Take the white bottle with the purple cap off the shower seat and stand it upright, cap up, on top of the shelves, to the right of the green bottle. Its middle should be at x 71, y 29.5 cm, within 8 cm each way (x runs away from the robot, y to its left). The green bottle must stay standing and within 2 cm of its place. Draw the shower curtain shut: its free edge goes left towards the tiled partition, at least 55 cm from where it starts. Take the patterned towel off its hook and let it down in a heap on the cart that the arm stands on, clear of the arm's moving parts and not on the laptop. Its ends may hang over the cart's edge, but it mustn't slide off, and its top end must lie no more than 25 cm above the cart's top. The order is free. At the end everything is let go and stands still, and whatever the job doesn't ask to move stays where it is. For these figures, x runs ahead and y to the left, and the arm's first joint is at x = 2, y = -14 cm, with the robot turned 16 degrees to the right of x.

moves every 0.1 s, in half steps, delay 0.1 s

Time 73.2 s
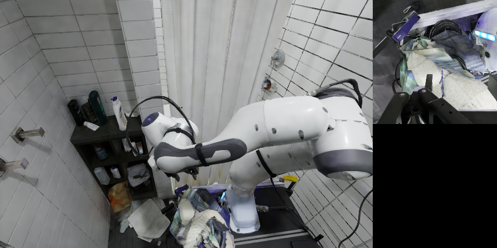C541 R501677357534594496593465489075e586575326

hold
hold
hold
hold
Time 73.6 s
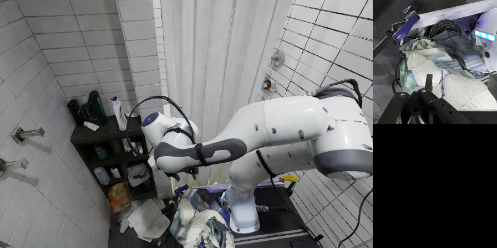C541 R501677357534594496593465489075e586575326

hold
hold
hold
hold
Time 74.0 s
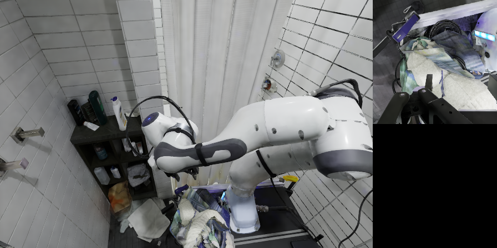C541 R501677357534594496593465489075e586575326

done
